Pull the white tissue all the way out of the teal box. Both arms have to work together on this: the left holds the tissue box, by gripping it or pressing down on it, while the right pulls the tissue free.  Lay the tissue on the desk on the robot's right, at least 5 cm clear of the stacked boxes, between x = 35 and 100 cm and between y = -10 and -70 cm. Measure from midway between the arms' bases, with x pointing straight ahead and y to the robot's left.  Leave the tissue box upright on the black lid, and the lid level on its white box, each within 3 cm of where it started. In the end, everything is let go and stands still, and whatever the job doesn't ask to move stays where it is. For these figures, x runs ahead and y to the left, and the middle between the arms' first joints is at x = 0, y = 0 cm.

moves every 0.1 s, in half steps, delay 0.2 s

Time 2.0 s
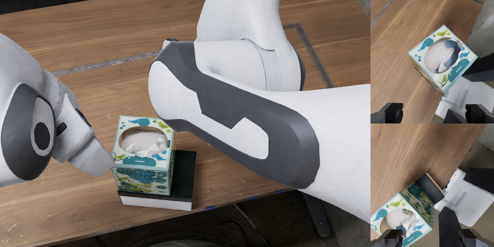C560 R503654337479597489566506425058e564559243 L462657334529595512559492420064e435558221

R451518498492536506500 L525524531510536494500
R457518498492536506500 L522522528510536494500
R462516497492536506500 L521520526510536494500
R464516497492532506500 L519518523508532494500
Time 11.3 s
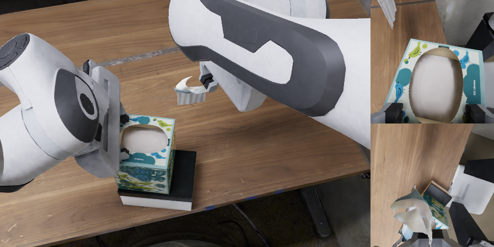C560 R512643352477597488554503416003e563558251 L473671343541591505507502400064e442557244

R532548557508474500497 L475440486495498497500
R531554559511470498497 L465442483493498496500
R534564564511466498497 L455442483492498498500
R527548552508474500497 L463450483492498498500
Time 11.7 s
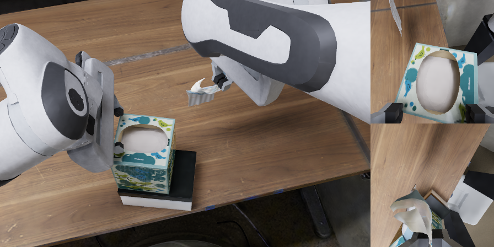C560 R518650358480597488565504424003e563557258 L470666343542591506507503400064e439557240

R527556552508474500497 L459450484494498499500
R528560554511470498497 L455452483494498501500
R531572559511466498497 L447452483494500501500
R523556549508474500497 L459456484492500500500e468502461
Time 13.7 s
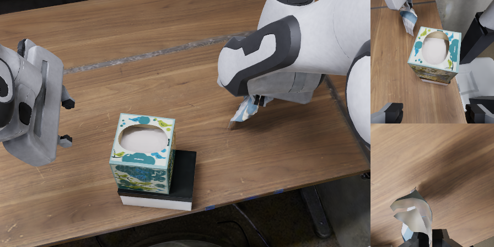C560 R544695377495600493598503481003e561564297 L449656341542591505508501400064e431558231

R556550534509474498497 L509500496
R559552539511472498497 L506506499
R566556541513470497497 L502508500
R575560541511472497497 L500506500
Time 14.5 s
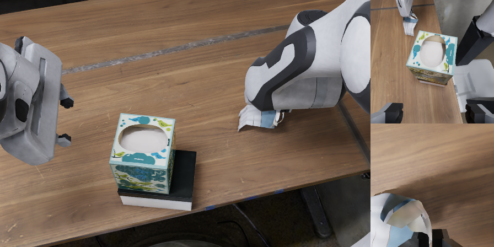C560 R563710382500600497600500505003e565571310 L450654340542590503508500400064e429558229

R561544537506494499497 L500504502e491502502
R559542537506494499497 Le490502500
R548534532506496499497
R538528530506496499497 L501496502
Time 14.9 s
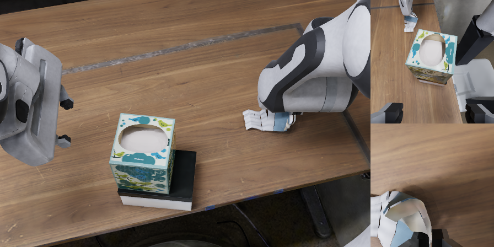C560 R571716384500600497600500507003e568575315 L450655340542591502508499400064e429558230

R526520527506496499497 L501496502
R519514523506496499497 L499494504
R515508522508496500540 L500494502
R516502520508496500540 L500496502
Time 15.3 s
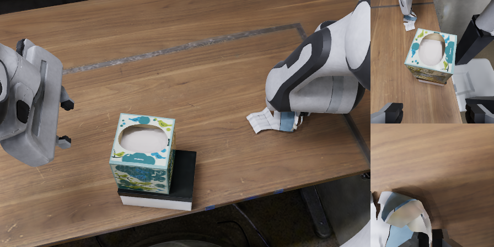C560 R575720386500600496600500507003e570577318 L450655340542591503508499400064e428558230

R514498520506496499539
R512492517506496499517
R510480517506496499500
R509466514506496499500
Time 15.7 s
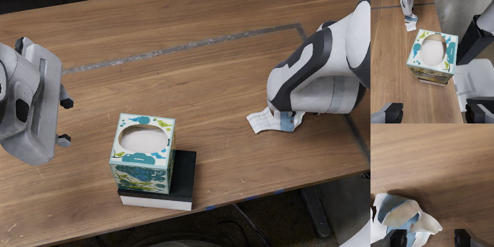C560 R576720386500600497600500507049e570578319 L450655340542591504508500400064e428558230

R509438513506496499500
R510412511504496499500
R509420504
R508414500
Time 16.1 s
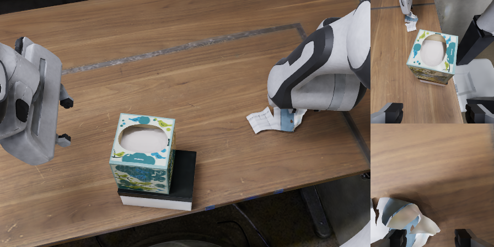C560 R576716388500600499600500508049e570576317 L450654340542591504508500400064e428558230

R508420494
R507426489 Le488502497
R505434487 Le488502497
R505450487
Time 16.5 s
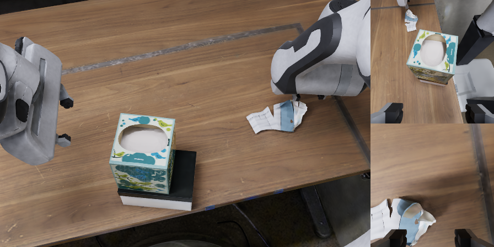C560 R576705390500600499600500508049e570571311 L450655340542591503508500400064e428558230

R505458487
R505462489
R505464489
R504464491
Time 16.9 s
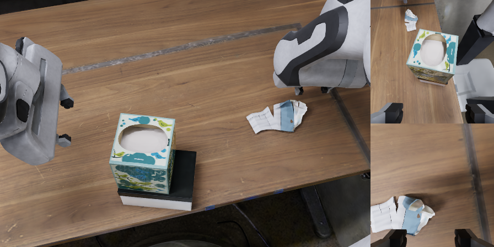C560 R576700389501600499600499508049e569569306 L450655340542591503508500400064e427558230

R504464491
R504466491
R504466491
R504472491
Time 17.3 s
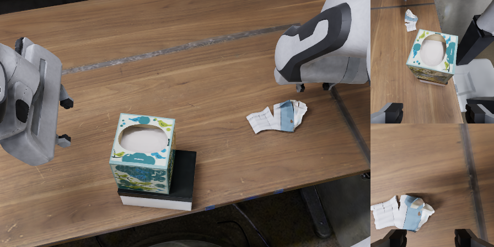C560 R576697390501600499600499508049e569567304 L450655340542591503508500400064e426559229

R504478491
R505482489
R505486489
R504488491
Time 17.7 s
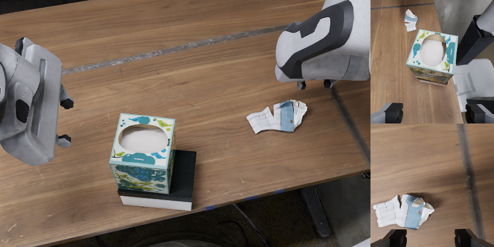C560 R576695389501600499600499508049e569566303 L450655340542591504508500400064e426559229

R503490495
R501494496
hold
hold
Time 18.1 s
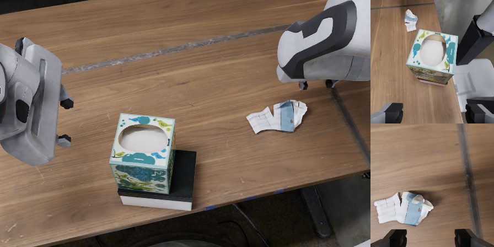C560 R577693388501600500600499510049e569566301 L450655340542591504508500400064e426559229

hold
R500502502
R499502504
R499502504
R499502504
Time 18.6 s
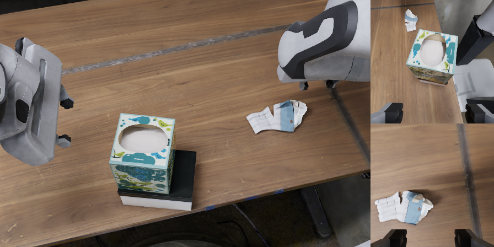C560 R577693388501600500600499509049e569565300 L450655340542591504508500400064e426559229

R499502504
R499502504
R499502504
R499502504
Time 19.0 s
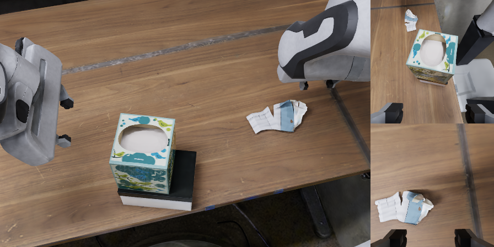C560 R577693388500600500600500509049e569565300 L450655340542591504508500400064e426559229

R499502504
R499502504
R499502504
R499502504
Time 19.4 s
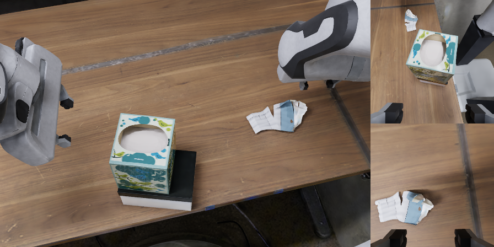C560 R577693388500600500600500509049e569565300 L450655340542591504508500400064e426559229

R499502504
R499502504
R499502504
hold
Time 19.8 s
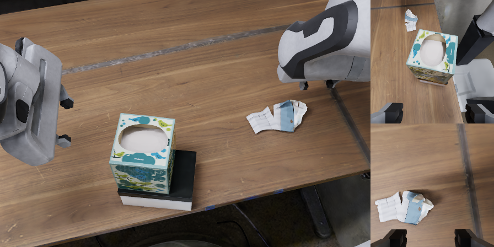C560 R577693388500600500600500509049e569565301 L450655340542591504508500400064e426559229

hold
hold
hold
hold
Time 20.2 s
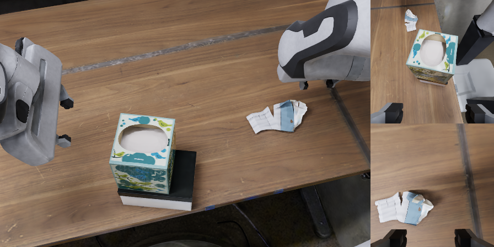C560 R577693388500600500600500509049e569565301 L450655340542591504508500400064e426559229

done
